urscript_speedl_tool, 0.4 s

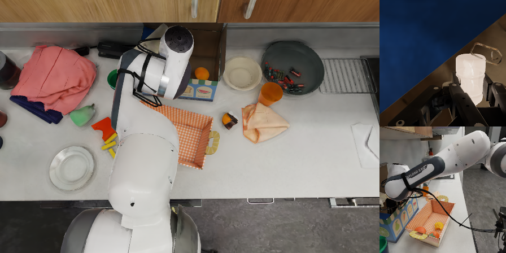R -83 748 465, -18 93 32, 72 -10 68, 31. Camera 795, 0 95 30, 100 -1 0

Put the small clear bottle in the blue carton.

speedl(in_tool([0.001, 0.003, -0.002, 0.00, 0.00, 0.00]), a=5)
rq_move(255)
